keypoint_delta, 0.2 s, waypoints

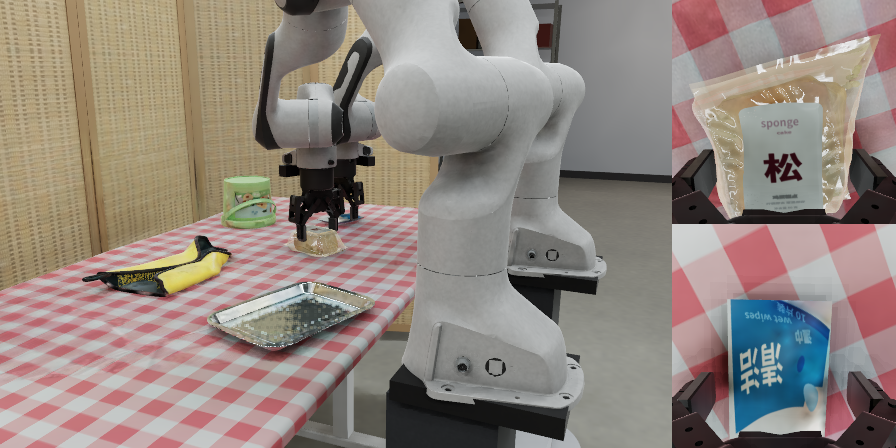R 14 364 1593, 0 100 0, 66 0 -76, 85. L -44 349 1330, 0 100 -1, 73 1 68, 85. Camera 385, 0 24 97, 100 1 0

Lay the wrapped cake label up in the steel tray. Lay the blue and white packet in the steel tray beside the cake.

R498505501498500504502500496 L500503504497499500505501505
